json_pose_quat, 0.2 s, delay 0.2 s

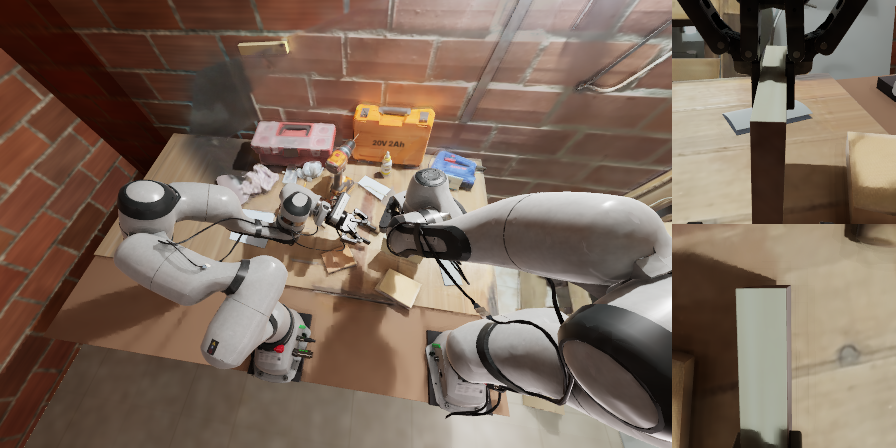R 310 -107 116, 0 0 -100, 96 -27 0, 20. L 346 15 93, -25 -91 -33, -96 27 0, 57. Camera -99 20 929, 49 13 -86, 14 -99 -7
{"right": {"position": [0.310, -0.107, 0.116], "rotation": [0.002, -0.798, -0.603, 0.000], "gripper": 0.020}, "left": {"position": [0.346, 0.015, 0.093], "rotation": [0.462, 0.493, -0.649, 0.349], "gripper": 0.057}}

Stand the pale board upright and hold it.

{"right": {"position": [0.311, -0.107, 0.093], "rotation": [0.002, -0.799, -0.602, -0.001], "gripper": 0.000}, "left": {"position": [0.334, -0.017, 0.065], "rotation": [0.460, 0.493, -0.653, 0.345]}}
